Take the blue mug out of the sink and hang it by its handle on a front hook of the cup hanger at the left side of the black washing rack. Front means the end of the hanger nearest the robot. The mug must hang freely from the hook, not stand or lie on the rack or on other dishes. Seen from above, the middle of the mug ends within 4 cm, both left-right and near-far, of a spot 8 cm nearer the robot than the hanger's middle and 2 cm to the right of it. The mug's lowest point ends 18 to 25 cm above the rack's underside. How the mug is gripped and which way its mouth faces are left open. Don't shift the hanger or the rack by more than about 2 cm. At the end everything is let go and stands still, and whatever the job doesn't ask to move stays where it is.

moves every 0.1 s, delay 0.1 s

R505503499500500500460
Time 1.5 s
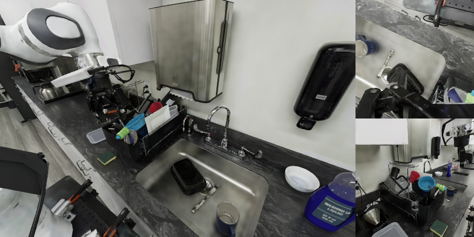C531 R443572356521595478407527526088e375487266

R511506497500499500460
R526515494500498501460
R540522491501497501465
R559532487501494503475
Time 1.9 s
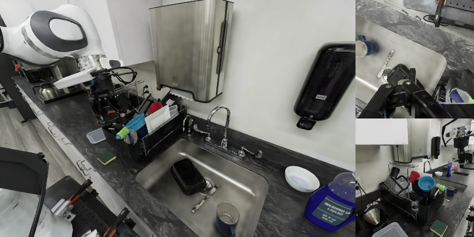C531 R447574355521595478407526526056e377486267

R571539484501492504484
R579544482500491505494
R582547482500490506500
R584548483499488506500
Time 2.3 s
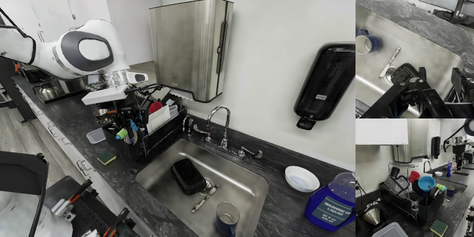C531 R465585350518597481405522521040e382483274

R586547484499487507500
R588547484498487506500
R590549484498487506500
R588553485498487507500
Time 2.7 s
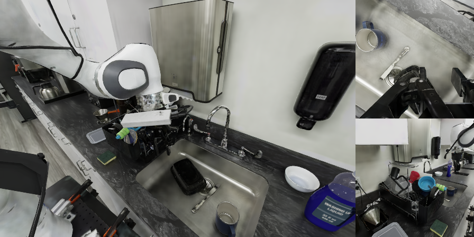C531 R488599343513598484402515510040e396481288

R586556486498488508500
R585561486498488507500
R584565486497488506500
R578570486497489505500
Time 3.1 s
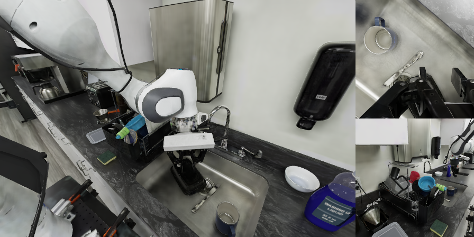C531 R510615337507599485400507499040e415484306

R572574486498490505500
R559574489499492504500
R549572491500494503500
R535562495500496501500
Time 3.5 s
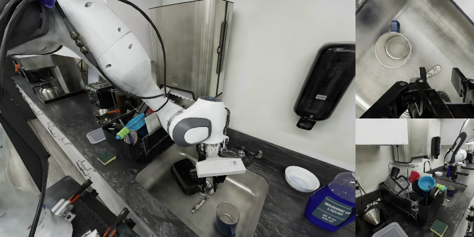C531 R527635331503598483400502491040e435497321

R525553498
R517537502
R512525504
R510513505503499500500
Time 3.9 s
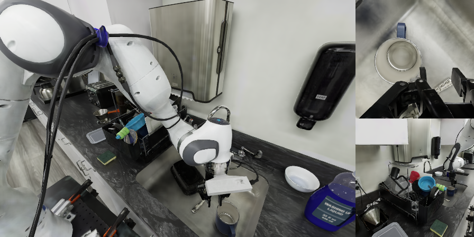C531 R533653328503598481401500489040e446508325

R509505505503499500500
R508501505503499500500
R507499505503499500500
R505500505
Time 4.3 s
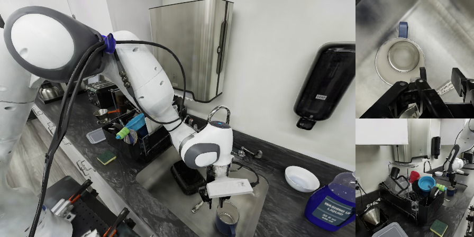C531 R534654328503598481401500489040e447510326

R504500505
R503501503
R503501502
R502501501
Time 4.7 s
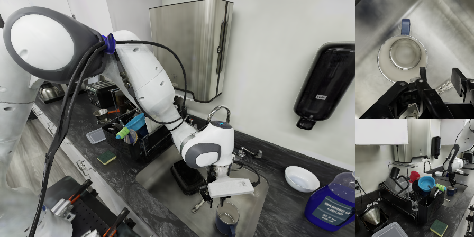C531 R535653329503599483401501488040e448510325

hold
hold
hold
hold
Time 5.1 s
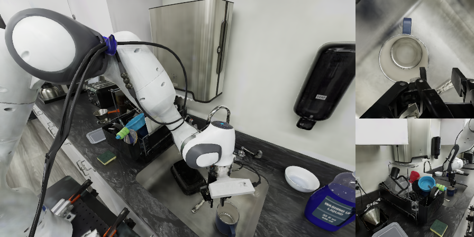C531 R535654329503599484401501488040e448511325

hold
R501504500
R502508500500501499500
R505520499500504499500
R508531499500506499500
R508539497499507499500
R508543496499508499500
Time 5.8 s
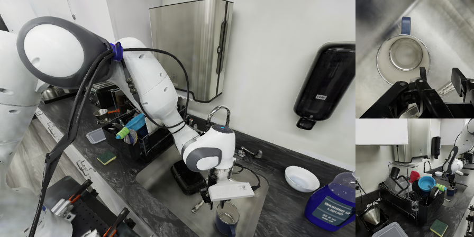C531 R536659329502599484400500490040e451514326

R507539496499507498500
R507533497500505498500
R506523498500504498500
R505515499500503498500
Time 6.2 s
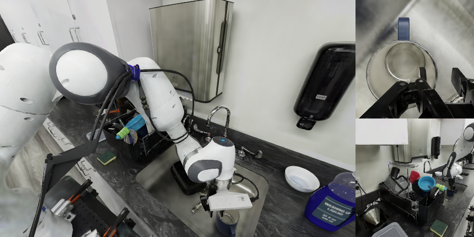C531 R536671327501599483400500494040e456522328

R505507501500503498500
R504502502500503498500
R503500502500503499500
R502499502500503499500
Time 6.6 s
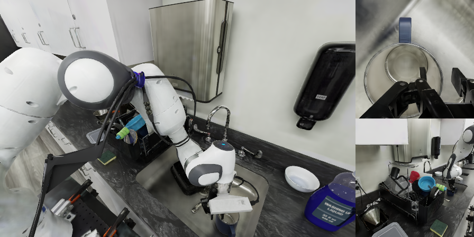C531 R537673327501599483400500494040e457524328

R501500501500503499500
R500500501499503499500
hold
hold
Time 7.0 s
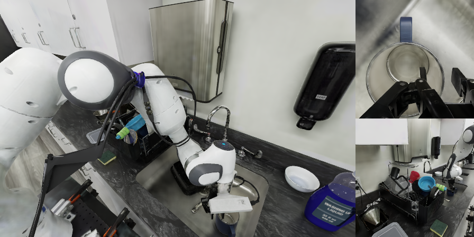C531 R537673327501599484400501496040e457524328

hold
hold
hold
R500500499499499500460
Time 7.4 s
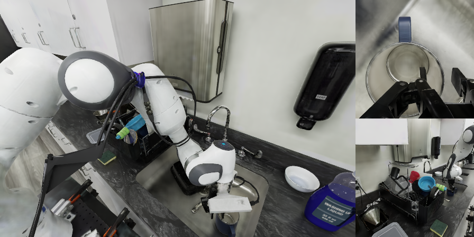C531 R537673327501599484400501497040e457524328

R500500499499499500460
R501500498499499500463
R501499498499500500473
R501499498500500500482
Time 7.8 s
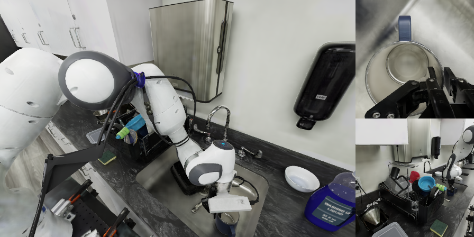C531 R537673328502599483400501496013e457524328

R500499498500500500492
R499499498500500500494
R499499498500500500494
R499499498500500500494
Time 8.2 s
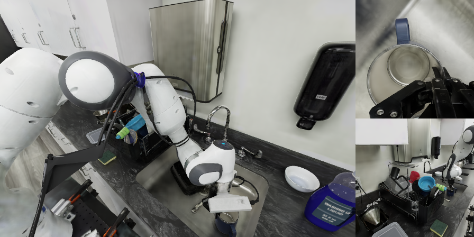C531 R538673327502599483400501497006e457524328

R499499498
R499499498
R499500498
R499500498
R499493499
R498486500
R495468502
R493450505
R487424509500502500494
R480405512500504501494
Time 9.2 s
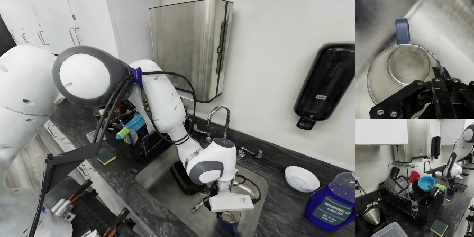C531 R539668327503598482400502496006e455521327

R470394516499512501494
R462391518499518501494
R454395522498525502494
R448400524498529502494
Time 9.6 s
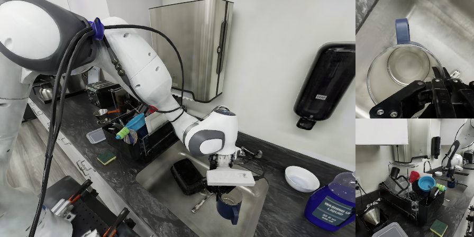C531 R533637331500598479401502512006e441503324

R443407527497533502494
R440412528497536502494
R435418531496539503494
R432422533496541503494
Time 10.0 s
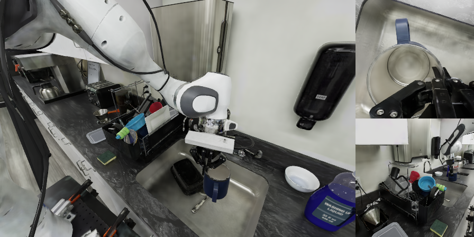C531 R518611340489597476412501547006e426491319

R430428536496542504494
R428431539496543504494
R426437544498544505494
R424441549499545506494
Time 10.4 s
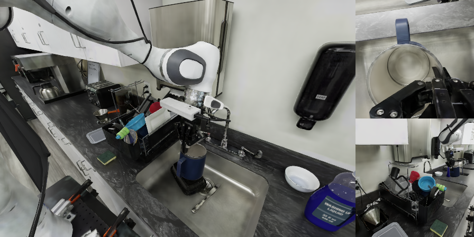C531 R501595348478595477436504577006e417486313

R422445553501545507494
R420449556501544508494
R417454559502544508494
R415458561502543508494
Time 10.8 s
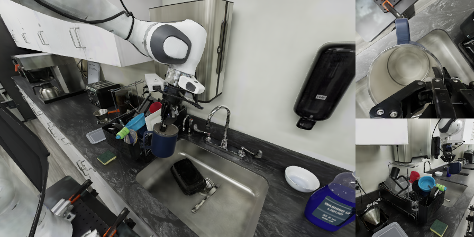C531 R478580365464593491483503598006e409482305

R414463563503542508494
R414467565504540508494
R418474569505538507494
R420480571506536507494
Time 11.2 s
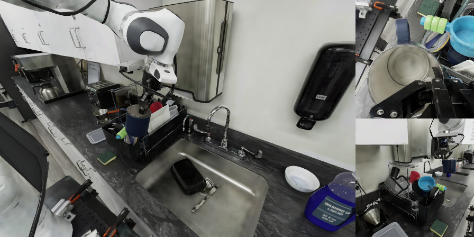C531 R456572384458591508524503597006e402480298

R424487571506532506494
R428491569505529506494
R438494561505522505494
R448496553504516504494
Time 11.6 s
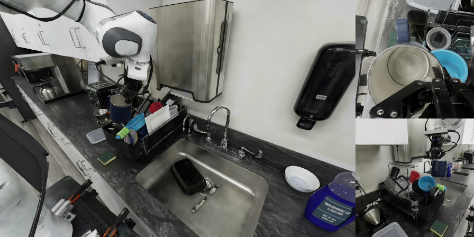C531 R438571403460589521549501587006e397480294

R462495540504510504494
R472494531503506504494
R483492521503504503494
R489492515503503503494
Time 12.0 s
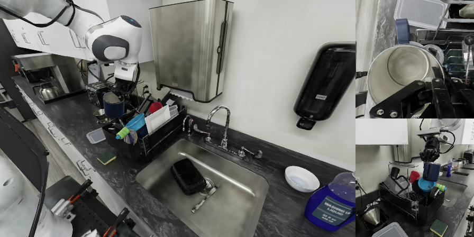C531 R428573413462589526557501582006e396480296

R491490513503502503494
R491490512503502503494
R491489511503501503494
R491489511503501503494
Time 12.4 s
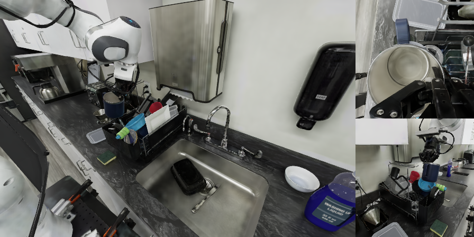C531 R428573414462589526558501581006e396480296

R492490510503501503494
R495492507
R497495504
R499498501
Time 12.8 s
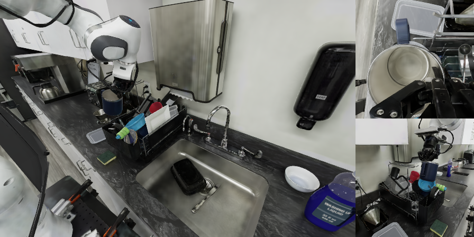C531 R426571416460587529559500581006e396480296

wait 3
R501501499
R502502500499502500494
R505503501498504501494
R507505502498506501494
R511505505498506501494
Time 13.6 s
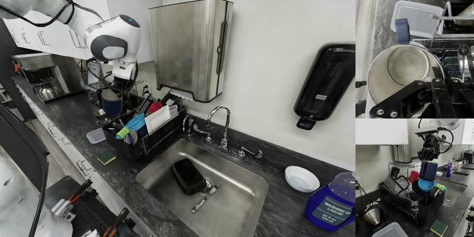C531 R426571417460587529560501580006e396480296

R513506508498505501494
R515505512498504501494
R517504515
R518503517
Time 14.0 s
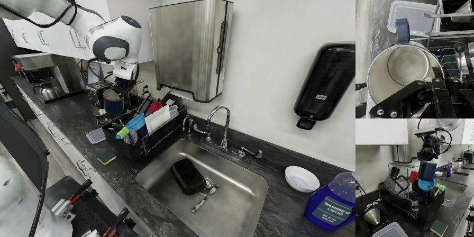C531 R427571419461587530564502577006e397480298

R518503518
R517506517501501503494
R515508516503500506494
R513512514506499510494
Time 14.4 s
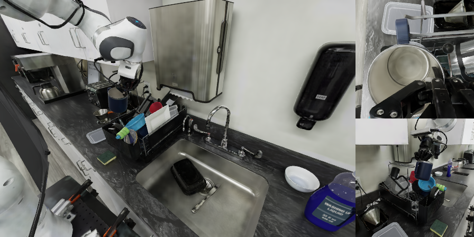C531 R431572424460586531565503576006e399480303

R511516512509498512494
R506518509511498515494
R502520506512497517494
R498520505513497518494
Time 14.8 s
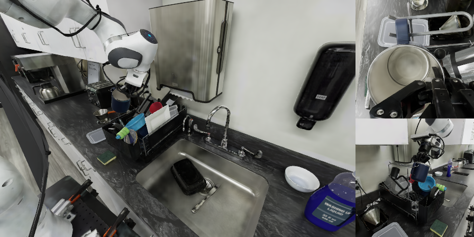C531 R432576428450577539566505575006e402482309

R497520504513497518494
R495518503513498516494
R494516502512498515494
R495512500510498511494
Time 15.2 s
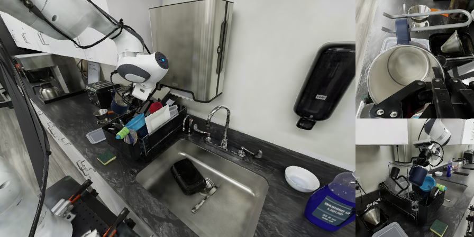C531 R430581431437561547564507576006e407484315

R496508499508498509494
R497506497505498505494
R498505496503498503494
R499505495
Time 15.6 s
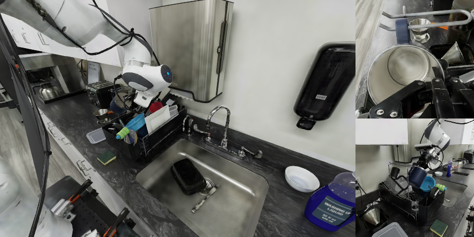C531 R429582432432552551564507577006e409485318

R499505495
R499505495
R499505495
R500505495
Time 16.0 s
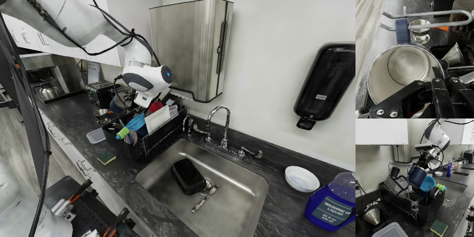C531 R429582432431552551563507577006e409485318

R500504496
R500504497
R500503498
R499502499
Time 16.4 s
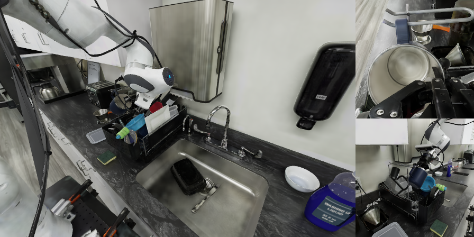C531 R429583431430550551562507578006e410485319

R499502499
R499502499
R499502499
R499502499
R499502499
R499502499
R499502499
R499502499
R499502499
R499502499500500499540
R500501499500500499540
R500501500500500499540
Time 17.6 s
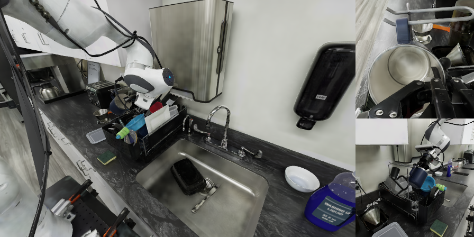C531 R429584430430550551562507578013e410485319

R502498502500501499540
R505495501500501499540
R508493499500501499540
R514487493500500499540
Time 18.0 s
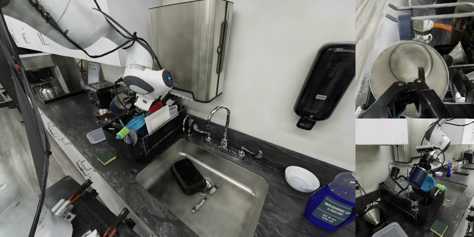C531 R429584430430551551562507578053e410485318

R521481488500500499535
R530472479500500500526
R534465471499499500517
R535460466499499501508
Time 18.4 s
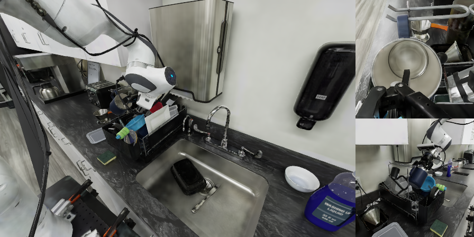C531 R434581427431551552563505578084e410485317

R533457464
R524463470497500501500
R517470477496500501500
R509481485496499502500
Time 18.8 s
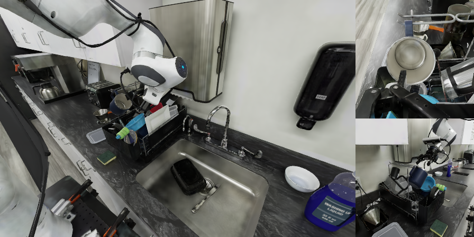C531 R444570418432550553563503578088e409483311

R504489490496499502500
R503494493496499502500
R503496494496499502500
R503496494496499502500
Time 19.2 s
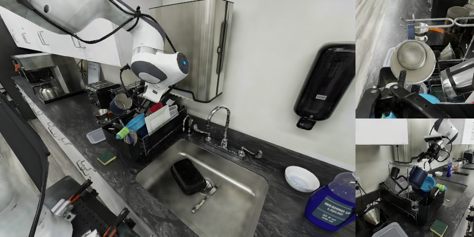C531 R444568417432550553563503578088e409483309

R503496494496499502500
R504496495496500501500
R504497498
R502499499
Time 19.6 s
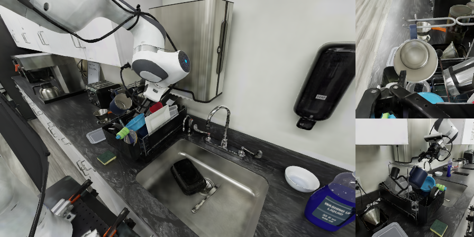C531 R444567416431551551562506578088e409483309

hold
hold
hold
hold
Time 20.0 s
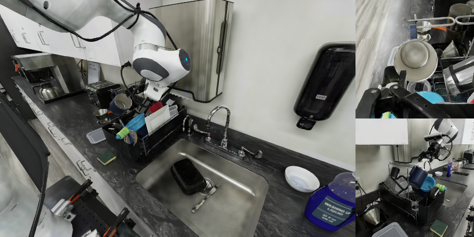C531 R445567416431551551562507578088e409483309

hold
hold
hold
hold
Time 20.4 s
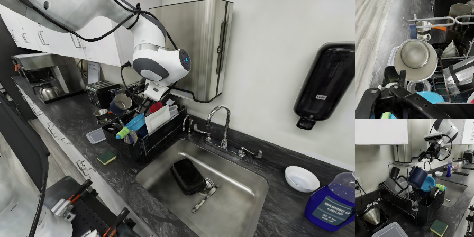C531 R445567416431551551562507578088e409483309

hold
hold
hold
hold
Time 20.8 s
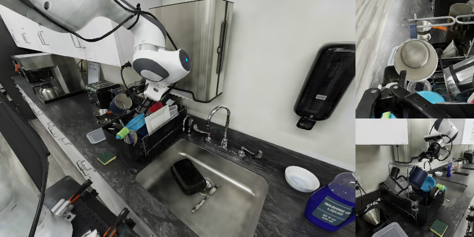C531 R445567416431551551562507578088e409483309

hold
hold
hold
hold
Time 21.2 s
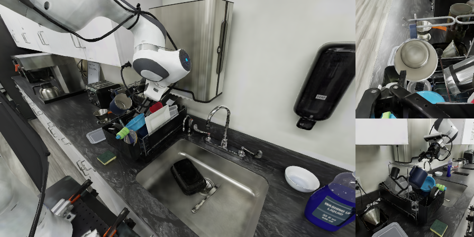C531 R445567416431551551562507578088e409483309

done
